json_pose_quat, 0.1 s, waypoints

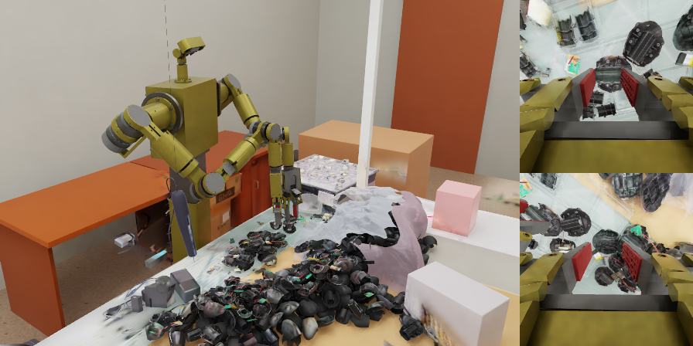R 456 -127 94, 7 1 -100, 26 -97 0, 45. L 469 16 43, 11 -7 -99, -53 -85 0, 36. Camera 941 -1679 874, -32 88 -34, 94 34 0
{"right": {"position": [0.456, -0.127, 0.094], "rotation": [0.002, -0.991, -0.131, -0.033], "gripper": 0.045}, "left": {"position": [0.469, 0.016, 0.043], "rotation": [0.019, 0.959, -0.275, 0.063], "gripper": 0.036}}

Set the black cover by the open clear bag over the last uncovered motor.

{"right": {"rotation": [0.002, -0.991, -0.130, -0.034], "gripper": 0.046}, "left": {"position": [0.469, 0.015, 0.039], "rotation": [0.023, 0.959, -0.273, 0.066], "gripper": 0.030}}
